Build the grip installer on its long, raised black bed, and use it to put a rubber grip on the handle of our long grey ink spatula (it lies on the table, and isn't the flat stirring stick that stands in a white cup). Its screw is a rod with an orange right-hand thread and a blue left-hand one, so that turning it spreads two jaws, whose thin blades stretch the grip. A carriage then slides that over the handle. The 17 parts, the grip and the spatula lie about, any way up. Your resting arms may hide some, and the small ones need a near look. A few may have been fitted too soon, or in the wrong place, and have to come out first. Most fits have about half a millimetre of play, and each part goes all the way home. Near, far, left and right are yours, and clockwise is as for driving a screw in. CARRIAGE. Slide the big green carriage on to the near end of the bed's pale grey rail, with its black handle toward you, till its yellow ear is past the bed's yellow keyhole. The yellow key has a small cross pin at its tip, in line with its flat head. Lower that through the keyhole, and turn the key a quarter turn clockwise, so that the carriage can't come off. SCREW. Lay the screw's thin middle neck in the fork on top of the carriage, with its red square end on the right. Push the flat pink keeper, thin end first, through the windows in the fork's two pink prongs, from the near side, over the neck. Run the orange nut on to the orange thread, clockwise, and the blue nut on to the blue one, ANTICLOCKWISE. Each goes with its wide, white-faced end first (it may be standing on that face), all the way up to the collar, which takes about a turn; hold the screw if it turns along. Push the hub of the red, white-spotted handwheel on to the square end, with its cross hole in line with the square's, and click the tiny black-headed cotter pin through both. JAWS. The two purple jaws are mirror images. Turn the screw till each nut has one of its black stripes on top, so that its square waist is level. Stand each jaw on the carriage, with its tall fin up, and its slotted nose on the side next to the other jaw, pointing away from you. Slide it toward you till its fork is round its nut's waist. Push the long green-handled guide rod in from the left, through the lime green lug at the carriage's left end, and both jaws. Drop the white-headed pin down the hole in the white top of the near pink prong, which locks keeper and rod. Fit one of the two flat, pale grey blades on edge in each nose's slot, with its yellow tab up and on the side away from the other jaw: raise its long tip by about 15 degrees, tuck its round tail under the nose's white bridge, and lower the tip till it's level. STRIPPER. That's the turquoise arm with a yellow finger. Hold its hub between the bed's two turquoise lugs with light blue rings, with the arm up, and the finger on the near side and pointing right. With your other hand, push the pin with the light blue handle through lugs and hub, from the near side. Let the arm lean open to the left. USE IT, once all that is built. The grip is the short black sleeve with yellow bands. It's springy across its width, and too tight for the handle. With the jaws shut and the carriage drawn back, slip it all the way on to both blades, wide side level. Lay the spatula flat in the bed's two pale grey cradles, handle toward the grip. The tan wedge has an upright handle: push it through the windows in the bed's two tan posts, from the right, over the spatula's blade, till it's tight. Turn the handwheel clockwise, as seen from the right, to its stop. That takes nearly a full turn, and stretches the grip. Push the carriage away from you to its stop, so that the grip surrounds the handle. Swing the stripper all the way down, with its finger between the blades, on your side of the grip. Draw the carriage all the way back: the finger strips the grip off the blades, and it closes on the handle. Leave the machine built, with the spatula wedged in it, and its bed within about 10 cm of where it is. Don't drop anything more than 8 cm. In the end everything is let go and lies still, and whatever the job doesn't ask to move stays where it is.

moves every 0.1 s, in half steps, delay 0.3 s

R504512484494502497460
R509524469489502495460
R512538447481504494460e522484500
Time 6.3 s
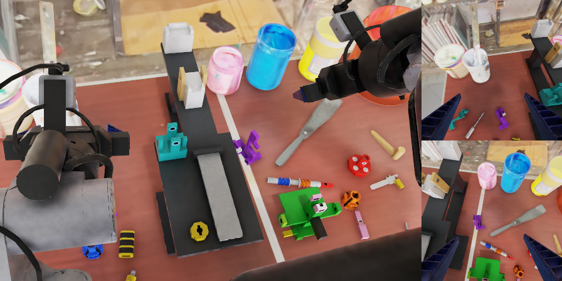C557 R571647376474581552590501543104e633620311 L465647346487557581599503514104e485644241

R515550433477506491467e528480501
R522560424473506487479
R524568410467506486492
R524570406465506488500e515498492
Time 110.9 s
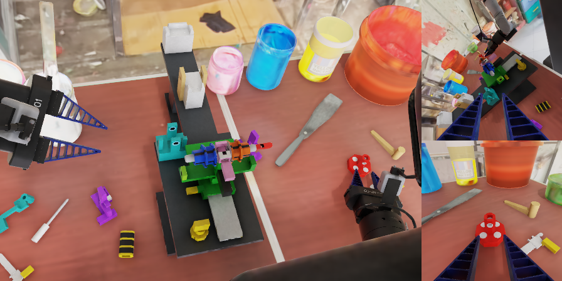C557 R623709368513526596599499487039e639627297 L481631330591542505479556420033e434587263

R502502518
R502500514
R501500508
R500500504
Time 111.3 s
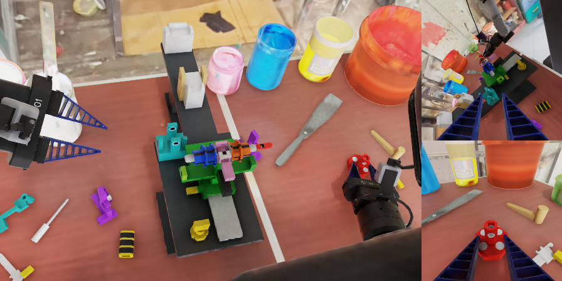C557 R623711374512526596599500488040e637627299 L481631330591542505479556420033e434587263

hold
hold
hold
R500498502500502500460
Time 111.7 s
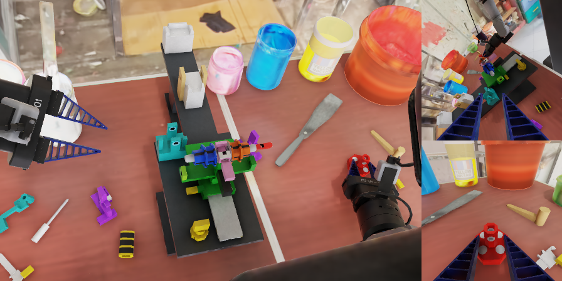C557 R623711376512526596599500488040e636627299 L481631330591542505479556420033e434587263

R500498502500502500460
R500498502500500500474
R500500500500500500482
R500500500500500500482
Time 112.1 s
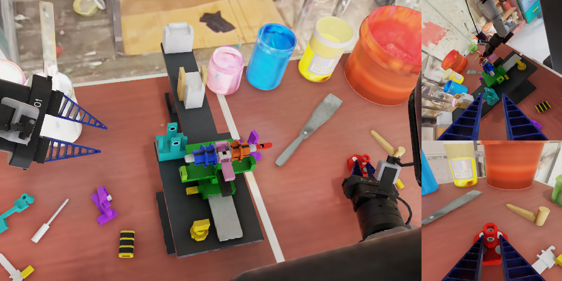C557 R624711376513526596599500487022e637627299 L481631330591542505479556420033e434587263

R500500500500500500482
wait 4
R500478500
R500456500
R484444496493490489490
R461442488486480480490
R438442477475468469490
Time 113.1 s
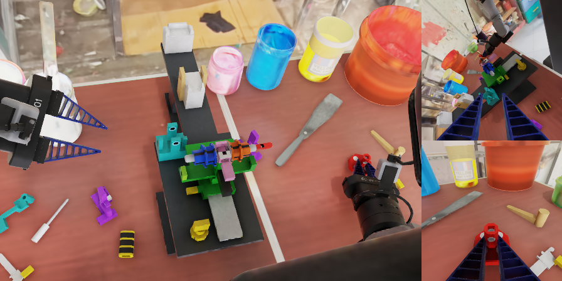C557 R623710376512527596599499487019e638626300 L481631330591542505479556420033e434587263

R423448469466458460490
R415446469466456460490
R415446469466456458490
R415444469466456458490
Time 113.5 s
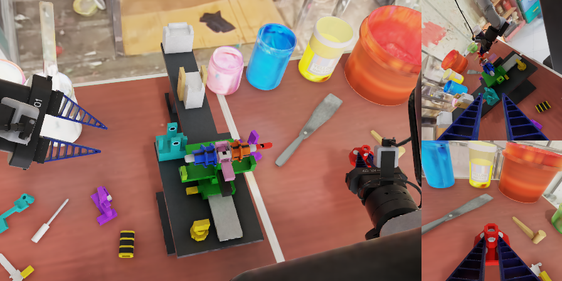C557 R616697373503538592597477507019e648612306 L481631330591542505479556420033e434587263

R413442470466456458490
R414442473466456458490
R416440473468454458490e461444548
R418438475468454458490e444450550
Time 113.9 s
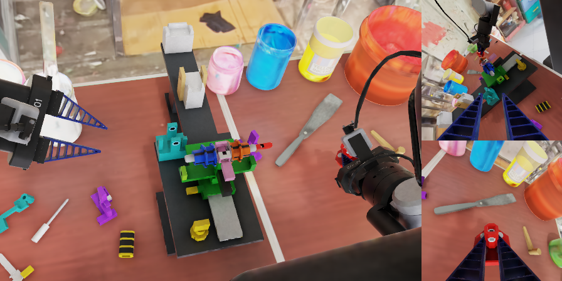C557 R602688367493559580580456540019e650597314 L481631330591542505479556420033e434587263

R414438477468456458490
R414436478470456459490
R418438481471456457490
R427442486474460461490
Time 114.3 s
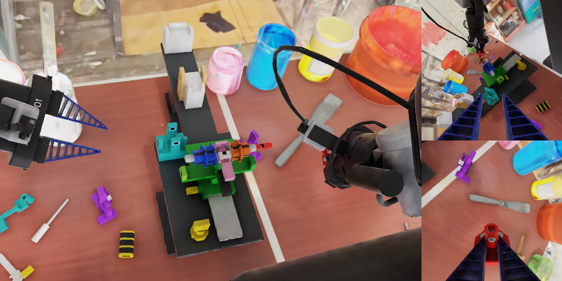C557 R587678359494582558544450575019e642585325 L481631330591542505479556420033e434587263

R433448489476464465490
R449460488481472470490
R456466493485478476490
R472478495488486483490
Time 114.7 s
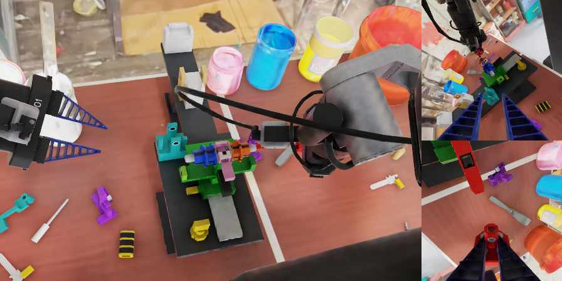C557 R569665352509594534497466594019e618575335 L481631330591542505479556420033e434587263

R478484500495492491490
R492492499496496496490
R498498500
hold
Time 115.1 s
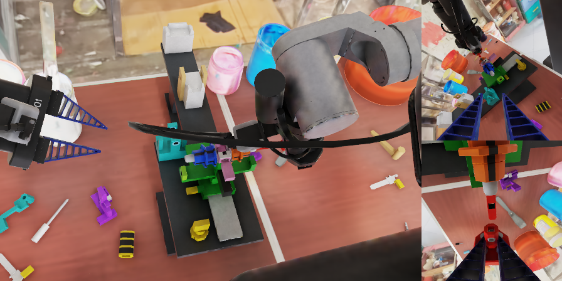C557 R561659350519595526478478595019e604572337 L481631330591542505479556420033e434587263

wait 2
R494500501504500500490
R486500500506498503490
R484500498504496504490
R484500498504498504490
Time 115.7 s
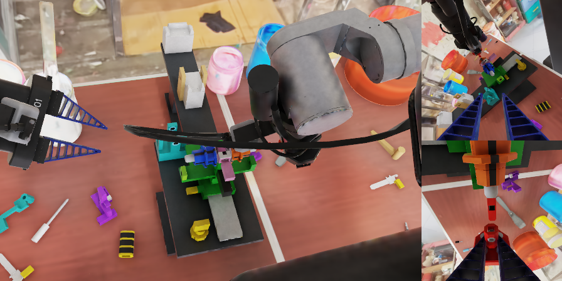C557 R560658350520595526477479595019e602571337 L481631330591542505479556420033e434587263

R486500498e486486498
R488500497e484484498
R492500499
R492500499
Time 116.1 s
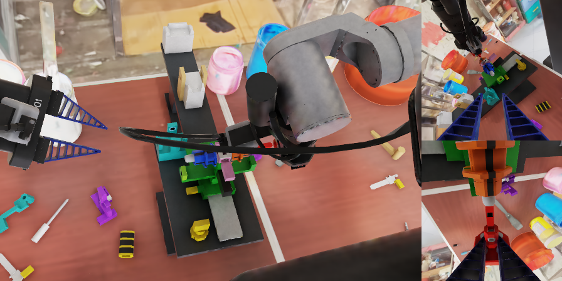C557 R558658350518594528477476594019e601571337 L481631330591542505479556420033e434587263

R490500497
R490500497
R490500497
R488498499
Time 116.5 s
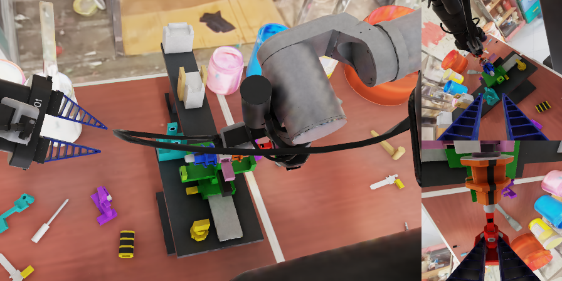C557 R556658350517594529476476594019e599570337 L481631330591542505479556420033e434587263

R488498497
R490500497e486488498
R490500497e486488496
R492498501
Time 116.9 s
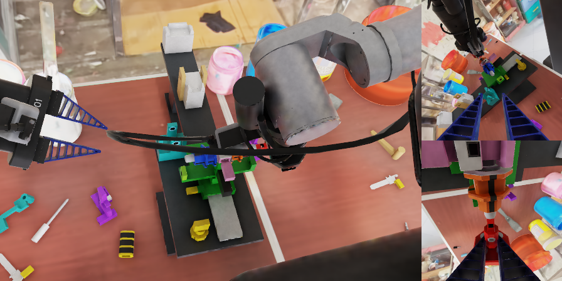C557 R554658349517594529476476594019e597570337 L481631330591542505479556420033e434587263

R492500499
R490500497
R490500497
R490500497
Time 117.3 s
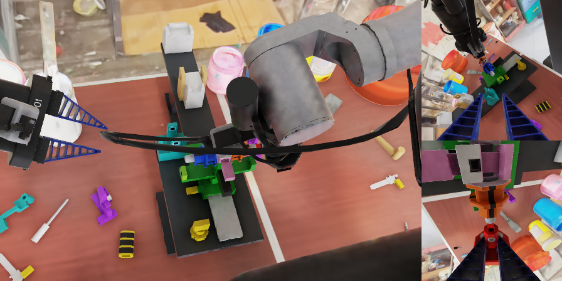C557 R552658349517594529476476594019e595569336 L481631330591542505479556420033e434587263

R492500499
R492500499
R492498497
R492498497
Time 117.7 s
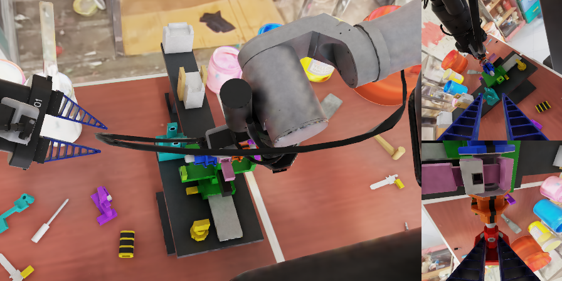C557 R550658348517594529476476594019e593569336 L481631330591542505479556420033e434587263

R494500499
R496500500
Re496490498
Re496490498
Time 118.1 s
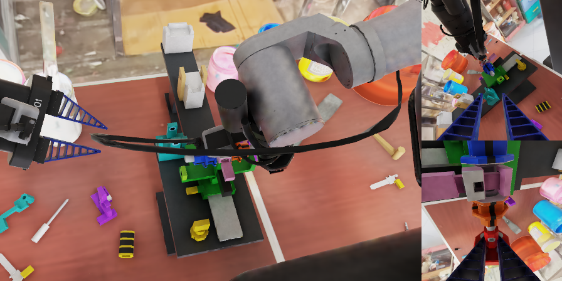C557 R549658348518594529476476594019e591569336 L481631330591542505479556420033e434587263

hold
hold
hold
R498500500500500500514
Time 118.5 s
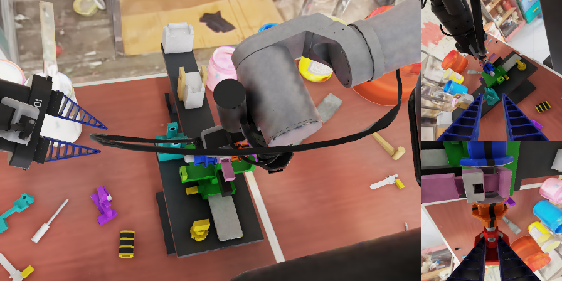C557 R548658348518594529476476594019e591568336 L481631330591542505479556420033e434587263

R500500500500500500510
R500500500500500500507
hold
hold
hold
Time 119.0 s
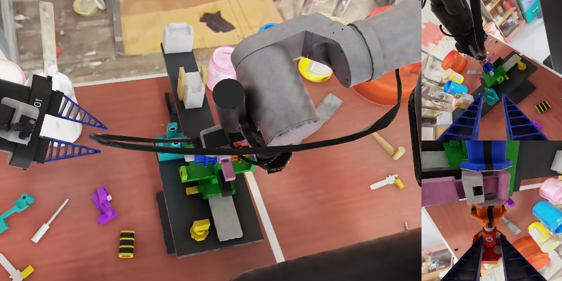C557 R548658348517594529476475594028e590568336 L481631330591542505479556420033e434587263

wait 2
R498492498
R497482494
R493466489
R491454487
R475444467496506514500
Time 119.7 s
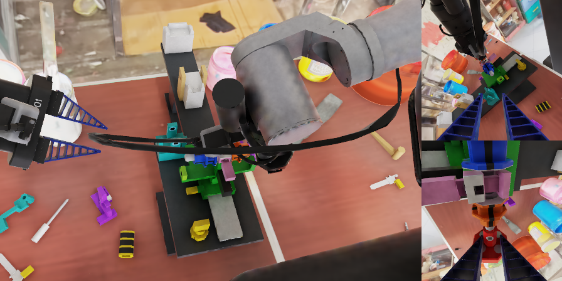C557 R548658348518594529477476594028e590568335 L481631330591542505479556420033e434587263

R463440448491512527500
R509486439482520536500
R561534436477528542500
R597562438476532538500
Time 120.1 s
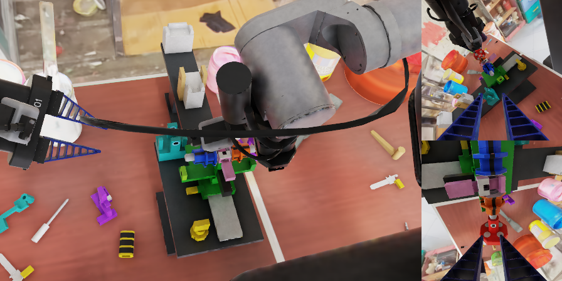C557 R545648342513596526482477596028e594563335 L481631330591542505479556420033e434587263

R599566440476532536500
R603570445479536530500
R605570443481538524500
R607570445486542521500
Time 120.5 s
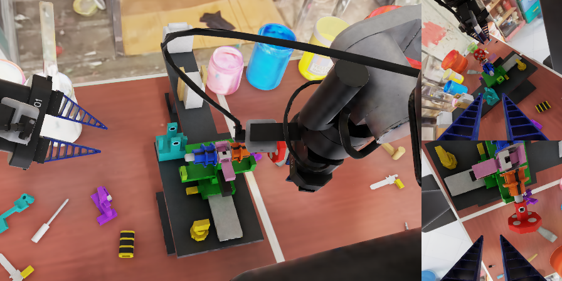C557 R556654331487599511509490599028e622565333 L481631330591542505479556420033e434587263

R608570451488546517500
R612570454493548513500
R611568460499552512500
R613570458505554509500
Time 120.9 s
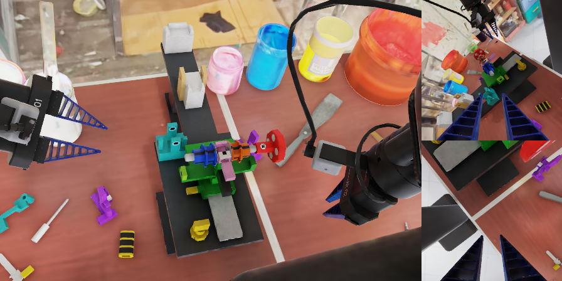C557 R574666323472596508535503594028e649569319 L481631330591542505479556420033e434587263

R615570458511554505500
R620574467521560508500e530532445
R636582473531568509500e528560447
R646590486545574511500e524598442
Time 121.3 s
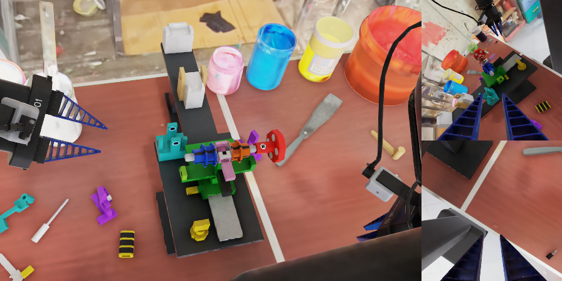C557 R598681317468592522568506573028e664567300 L481631330591542505479556420033e434587263

R653594497557580516500e520634432
R644586504562574521500e509650420
R632576508564566521500e495654413
R606560508555548516500e482630422
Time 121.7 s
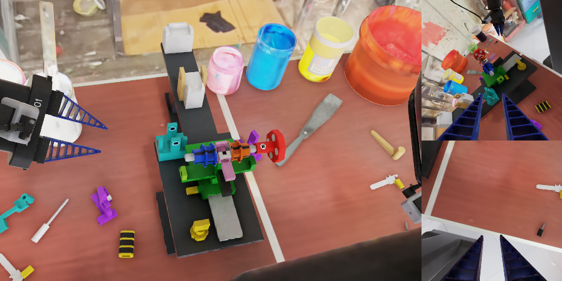C557 R617693317478585547588497546028e667577293 L481631330591542505479556420033e434587263

R576544506538528506500
R549524515524514501500
R531516509516508500500
R517506506508504501500
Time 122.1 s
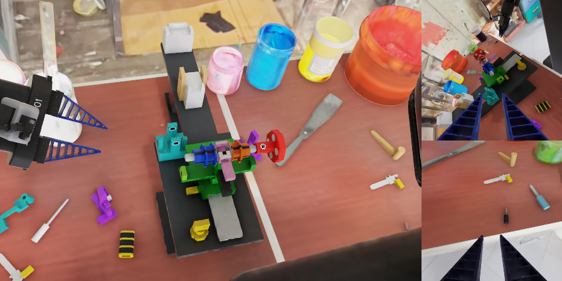C557 R639706320494559581600500508028e666601281 L481631330591542505479556420033e434587263

R504502500
R502498500
hold
hold
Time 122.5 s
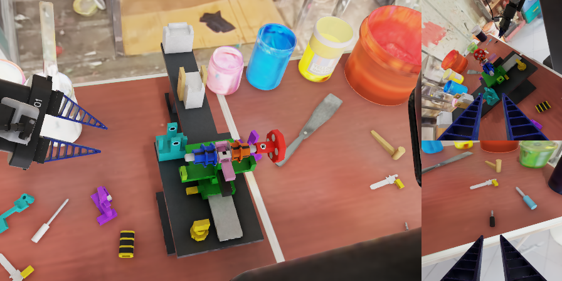C557 R644709322498550586600501502028e664609277 L481631330591542505479556420033e434587263

R502506514500502498505
R501512528500502498505
R498516536
R498518534
R499514528
R499512524
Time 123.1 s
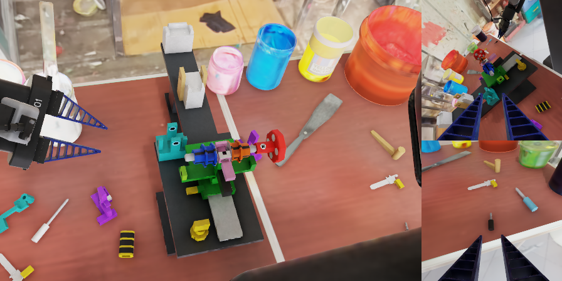C557 R644711325499551586600500501032e663610278 L481631330591542505479556420033e434587263

R500508516
R499506512
R499504506
hold
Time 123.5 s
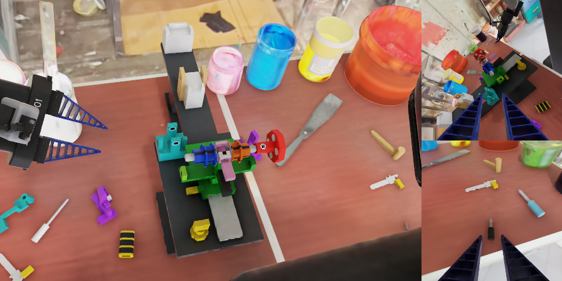C557 R644714330499551586600499501032e661611279 L481631330591542505479556420033e434587263

hold
hold
R500500500500500500468
R500500500500500500468
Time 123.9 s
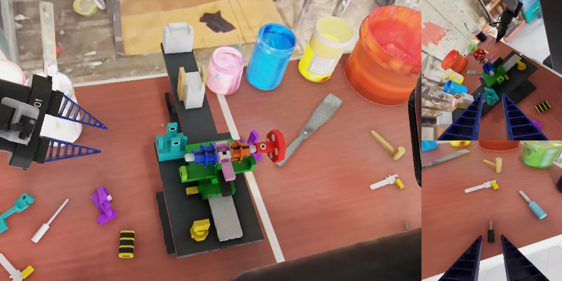C557 R644714331499550586600499501032e661612280 L481631330591542505479556420033e434587263

R500500500500500500481
R500500500500500500491
R500500500500500500491
R500500500500500500491
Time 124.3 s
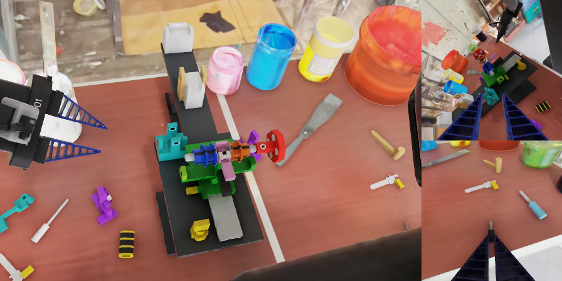C557 R644714331499550586600499501010e661611280 L481631330591542505479556420033e434587263

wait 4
R500478500
R500458500
R480440502489496509491
R453434503478492516491
R421424509469490525491
R396424511462488532491
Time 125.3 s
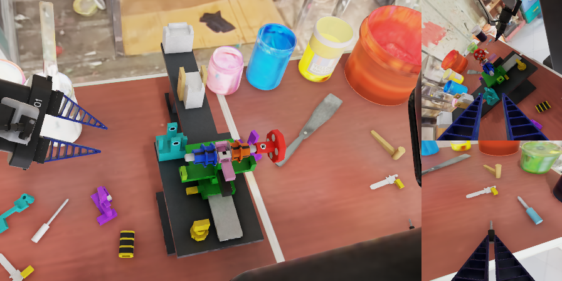C557 R644710332499550586600499501010e663608281 L481631330591542505479556420033e434587263

R388420516464490534491
R388418516464494532491
R390418516466498531491
R387416518469500529491
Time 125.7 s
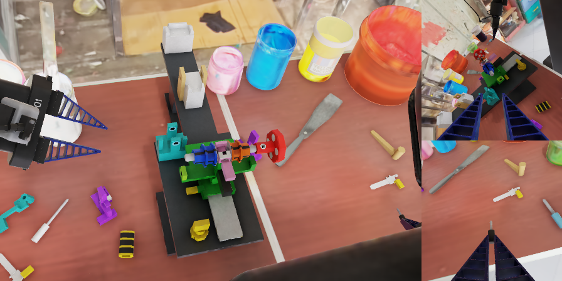C557 R631697332484567572598516506010e669585289 L481631330591542505479556420033e434587263

R390418516469504527491
R389414518471508527491
R387414518469514527491
R379408519467516527491
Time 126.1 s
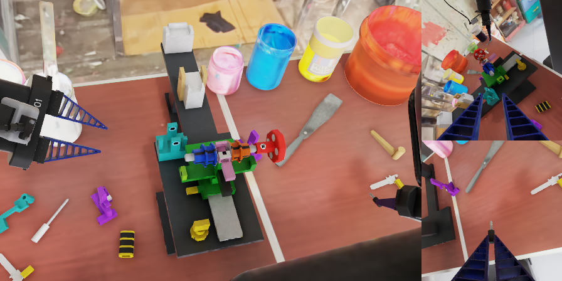C557 R607679335467580550592540497010e667565294 L481631330591542505479556420033e434587263

R369400518461522528491
R355392516454528531491
R344382513450534533490e474522557
R342378513448540533490e464532569
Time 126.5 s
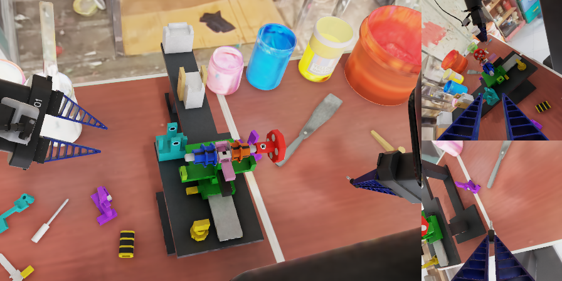C557 R591667338460583538584550479010e665561297 L481631330591542505479556420033e434587263

R348380512446544530490e455536578
R371396518455544523490
R409442520462542516491
R426472514464540512490
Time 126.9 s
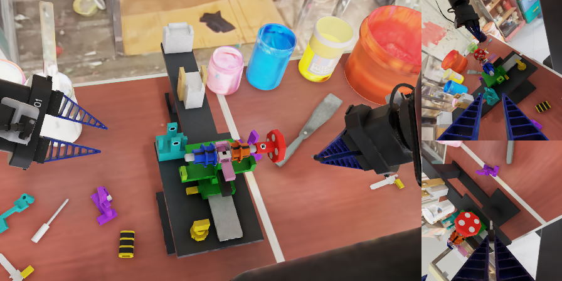C557 R565649340452585522564551443010e660565307 L481631330591542505479556420033e434587263

R463512508471534509490
R490540503477528506490
R504544498482520502490
R502528498488512503490
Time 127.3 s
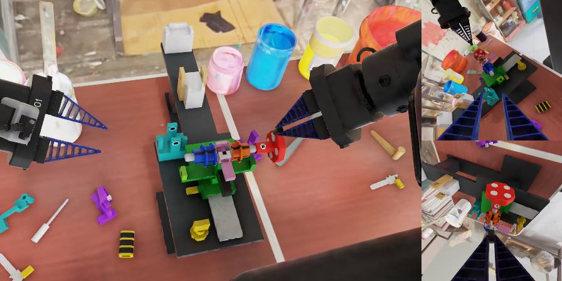C557 R546638343447583513535536414010e651572318 L481631330591542505479556420033e434587263

R502514502494506501490
R502508500
hold
hold
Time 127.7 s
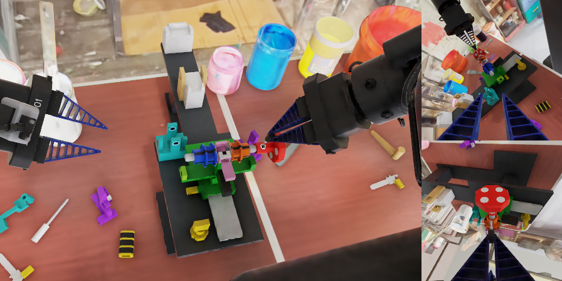C557 R546644343446583511523527406010e650575319 L481631330591542505479556420033e434587263

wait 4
R502506500502500502491
R502512500502500504491
R504514500501500506490
R504512502503500506490
R504508502
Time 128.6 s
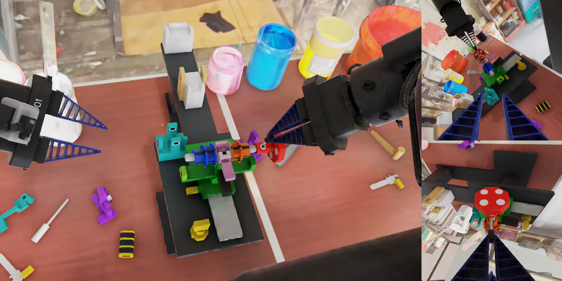C557 R546645343445583511522527406010e650576319 L481631330591542505479556420033e434587263

R500506500
R500506502
R500508502
R500508504
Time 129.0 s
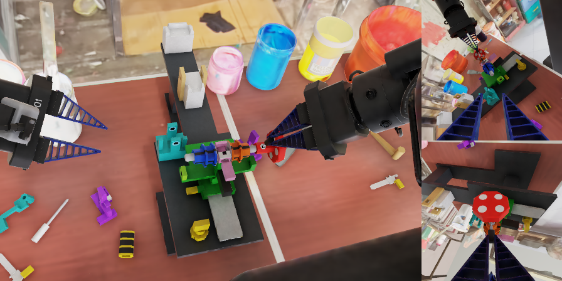C557 R546647344442581512521529407010e652577317 L481631330591542505479556420033e434587263

R498508502
R500508502
R500508502
R500508504
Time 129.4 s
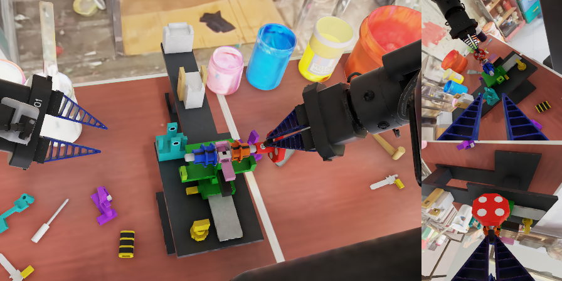C557 R546649344442581512522529407010e652578318 L481631330591542505479556420033e434587263

R500508504
R500508504
R500508502
R500508502
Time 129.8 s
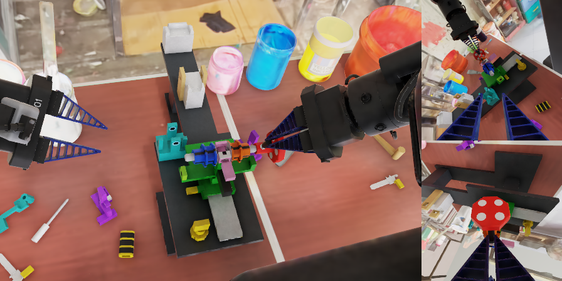C557 R546651345442581512521529407010e651579318 L481631330591542505479556420033e434587263

R498508502
R498508502
R500506502
R500504502
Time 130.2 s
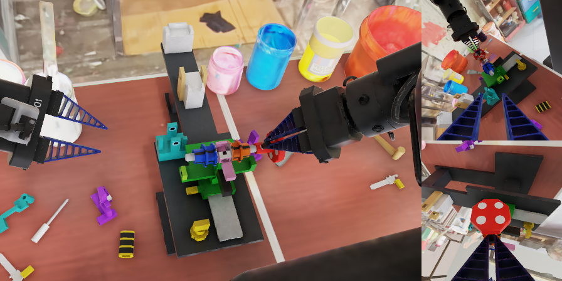C557 R546652345442581512521529407010e651580318 L481631330591542505479556420033e434587263

R500504500
hold
hold
hold
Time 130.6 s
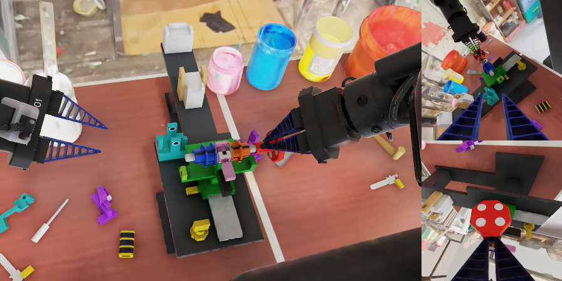C557 R546653345442581512521529407010e651580318 L481631330591542505479556420033e434587263

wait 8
R500502500494500497490
R500500502488500497490
R500500502490500497490
R500500502492500497490
hold
hold
hold
